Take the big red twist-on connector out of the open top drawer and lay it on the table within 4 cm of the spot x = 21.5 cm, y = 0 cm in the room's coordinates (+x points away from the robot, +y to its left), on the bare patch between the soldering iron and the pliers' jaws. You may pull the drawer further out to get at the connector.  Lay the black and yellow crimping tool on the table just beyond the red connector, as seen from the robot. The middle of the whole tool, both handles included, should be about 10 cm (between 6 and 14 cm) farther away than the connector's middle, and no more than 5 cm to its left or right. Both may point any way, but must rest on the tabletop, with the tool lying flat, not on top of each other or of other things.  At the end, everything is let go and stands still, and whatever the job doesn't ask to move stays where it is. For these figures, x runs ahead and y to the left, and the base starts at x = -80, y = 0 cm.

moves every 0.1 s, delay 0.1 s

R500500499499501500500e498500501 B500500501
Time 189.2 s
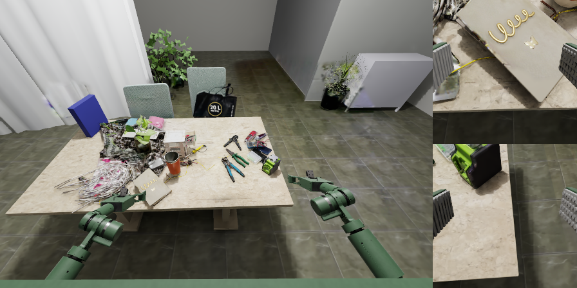C542 R606687393500568574600503497087e612639254 L395699376498569572600502501087e391642237 E500543

R501499496497503500500e492500503
R502498491495506501500e485501506
R502498485492508501500e479500508
R501497479489510502500e474499511
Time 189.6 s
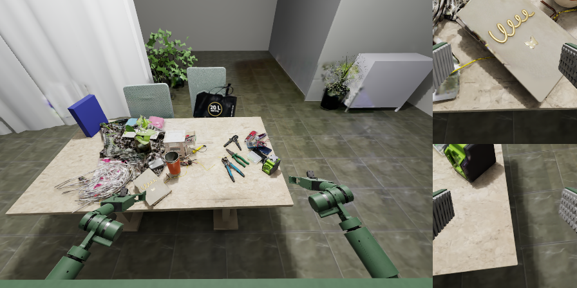C542 R607687390504573568599503490087e607639255 L395699376498569572600502501087e391642237 E500543

R499496473488512503500e470498511
R498496467488513503500e468497510
R496496461487514504500e468495509
R493496458486513504500e470494509
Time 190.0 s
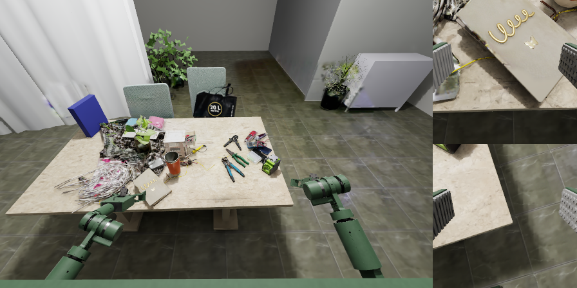C542 R607687375513585550596503471087e594638260 L395699376498569572600502501087e391642237 E500543

R490495459487511504500e473493508
R490495463489510504500e477494506
R491496471492507503500e483495504
R494497484495504502500e490497502
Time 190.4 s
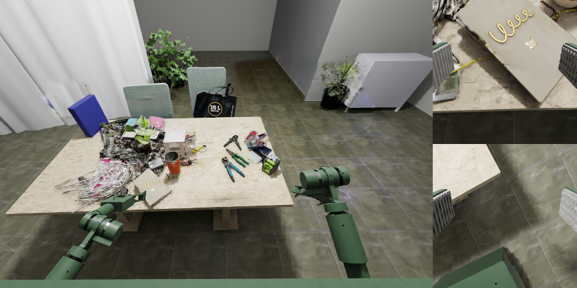C542 R604685357515594530589500455087e584635263 L395699376498569572600502501087e391642237 E500543

R498499495e496499502
hold
hold
hold
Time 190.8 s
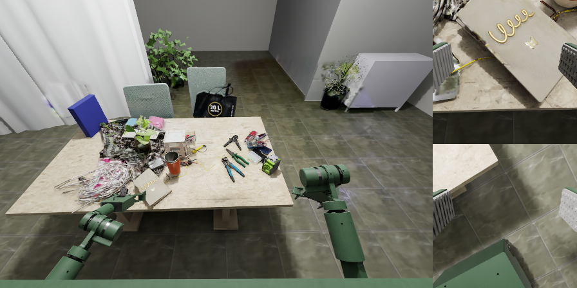C542 R603685354515595527588500453087e581634264 L395699376498569572600502501087e391642237 E500543

hold
B505502504
B510503507
B514505509
B517506511
B518506512
B519506512
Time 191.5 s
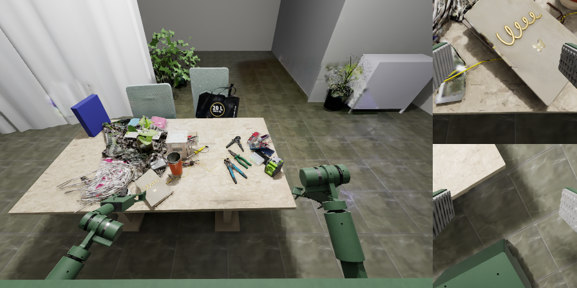C543 R605687353515595527588500452087e583637263 L397702375498569572600502501087e393644237 E500543

B519506513
B519506513
B519506513
B518506513
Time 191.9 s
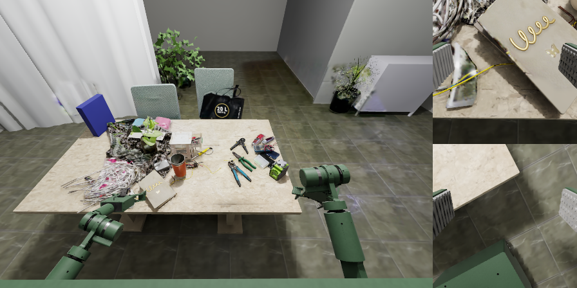C543 R605691350515595527587500450087e581640260 L398705377500569572600502499087e390648238 E500543

B518506512
B518506512
B518506512
B519506513
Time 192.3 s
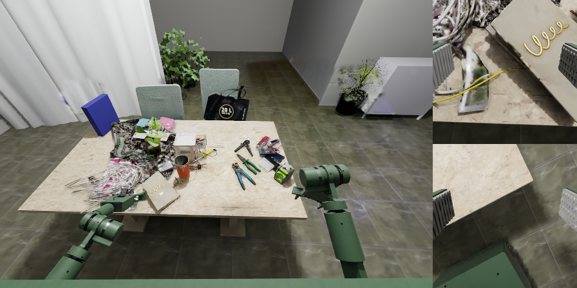C543 R603687354515595527588500452087e581637264 L395702376498569572600502501087e391644238 E500543

B519506513
B519506513
B519506513
B518506512
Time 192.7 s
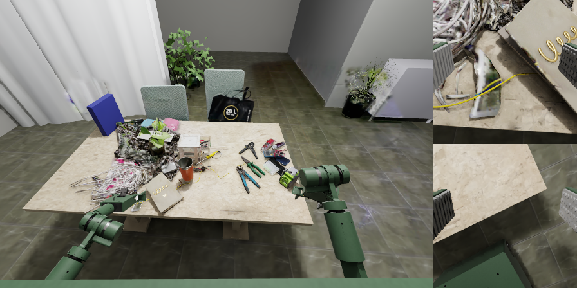C543 R603687354515595527588500452087e581637263 L395702377498569572600502500087e390644238 E500543

B518506512
B518506512
B518506513
B519506513
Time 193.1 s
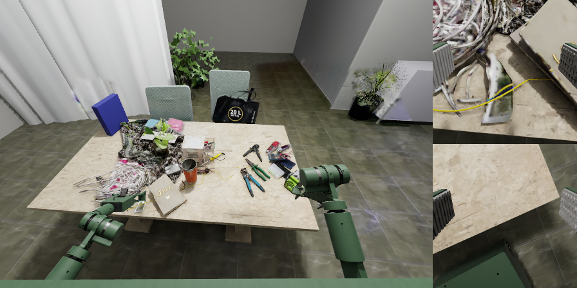C542 R603682350515595527588500452087e580632259 L395697373498569572600502500087e389639235 E500543

B519506513
B519506513
B519506512
B519506512
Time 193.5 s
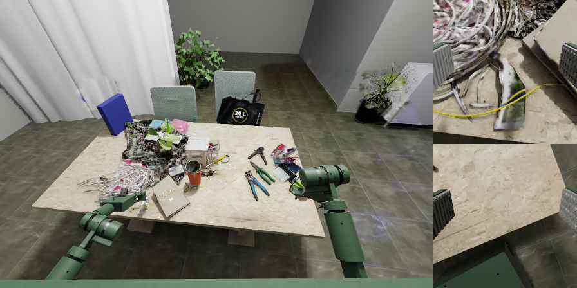C543 R603688352515595527588500452087e581638262 L395703375498569572600502500087e390645236 E500543

B518506512
B518506513
B518506513
B518506513
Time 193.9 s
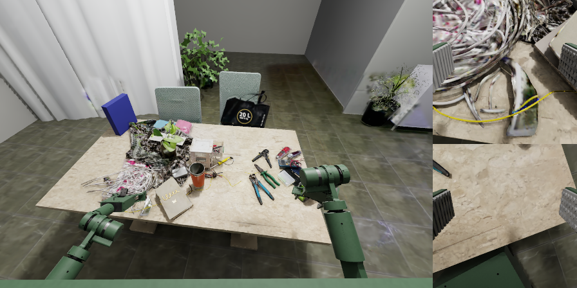C543 R605684348515595527588500452087e583633258 L398698371498569572600502500087e392641233 E500543

B519506512
B519506512
B519505512
B519505513
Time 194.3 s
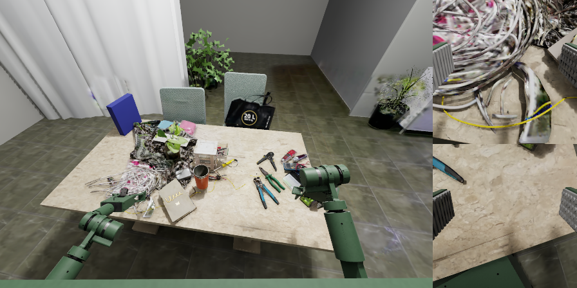C543 R602686354515595527588500453087e580635264 L394700375498569572600502501087e390642237 E500543

B519505513
B518506513
B518506513
B518506512
